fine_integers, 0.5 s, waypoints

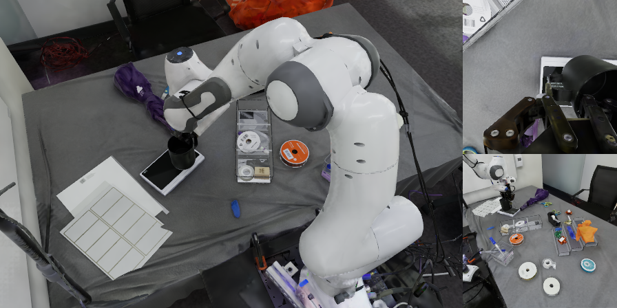R 555 182 133, -2 0 -100, -47 88 1, 31. Camera -154 346 1123, 51 -22 -83, -39 -92 0
55478,18236,13284,7606,-30326,-93,3062

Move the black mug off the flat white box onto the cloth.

47160,14748,12973,7656,-30409,-40,44
